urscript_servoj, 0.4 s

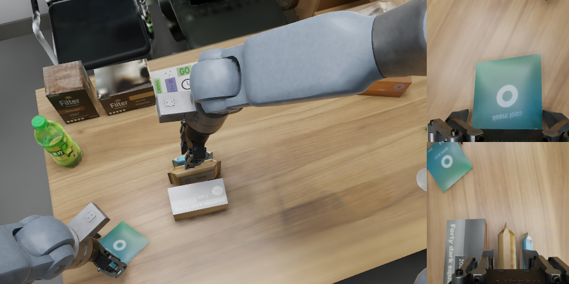R joints -112 -78 68 98 95 -27 -27, 446 15 133, 2 25 -97, 100 -8 1, 36. L joints 109 53 -35 -123 -92 17 1, 328 234 3, 9 -16 -98, -87 -49 0, 94. Camera 119 51 899, 41 -13 -90, -30 -96 0
servoj([-1.9519, -1.3665, 1.1815, 1.7156, 1.6532, -0.4778, -0.4684]) # right
rq_move(166) # right
servoj([1.9006, 0.9163, -0.6057, -2.1400, -1.6049, 0.2946, 0.0128]) # left
rq_move(22) # left

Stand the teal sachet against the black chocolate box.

rq_move(164) # right
servoj([1.8954, 0.9163, -0.6058, -2.1412, -1.6050, 0.2947, 0.0175]) # left
rq_move(64) # left
